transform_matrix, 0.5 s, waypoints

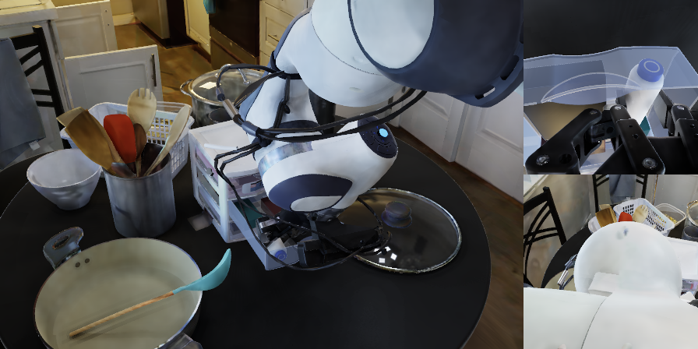R 577 0 87, 49 19 -85, -7 98 18, 34. Camera -49 302 702, 76 -33 -56, -40 -91 0
matrix: -0.870 -0.068 0.488 0.577 0.030 0.981 0.190 0.000 -0.492 0.180 -0.852 0.087; gripper: 0.034

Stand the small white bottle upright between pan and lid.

matrix: -0.872 -0.063 0.486 0.581 0.027 0.984 0.176 -0.002 -0.490 0.167 -0.856 0.083; gripper: 0.035
